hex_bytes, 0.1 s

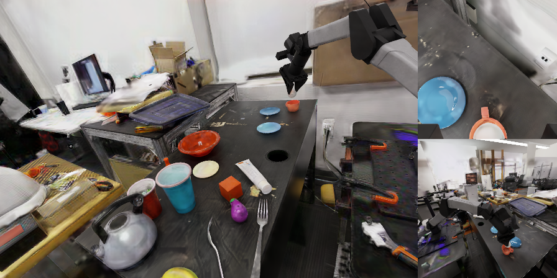R 323 342 935, -15 79 59, 97 0 25, 33. Camera 439, -11 47 88, 97 22 0

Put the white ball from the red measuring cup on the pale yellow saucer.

8067FF7FE800800800B30
